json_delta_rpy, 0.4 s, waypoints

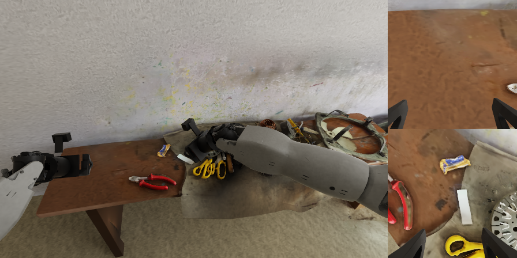R 642 70 142, 43 51 -74, 78 -63 2, 58. L 556 463 154, 62 5 -78, 10 -100 1, 89. Base. Camera 154 61 693, 74 0 -67, 0 -100 0

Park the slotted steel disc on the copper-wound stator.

{"right": {"position": {"x": 13.4, "y": -48.9, "z": 2.4}, "rotation": {"roll": 3.5, "pitch": -0.5, "yaw": -8.6}, "grip": 0.66}, "left": {"position": {"x": -0.1, "y": -0.1, "z": -0.2}}}
